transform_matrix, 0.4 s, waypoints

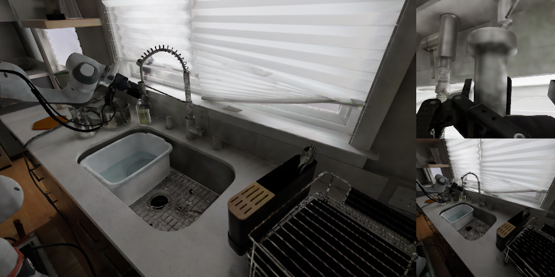R 699 307 206, 70 -43 -57, 52 85 -1, 84. Camera 156 -567 560, 63 57 -52, 66 -75 -2
matrix: -0.493 0.520 0.697 0.699 0.291 0.854 -0.431 0.307 -0.820 -0.010 -0.572 0.206; gripper: 0.084

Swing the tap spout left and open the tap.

matrix: -0.486 0.529 0.696 0.711 0.300 0.848 -0.436 0.326 -0.821 -0.003 -0.571 0.215
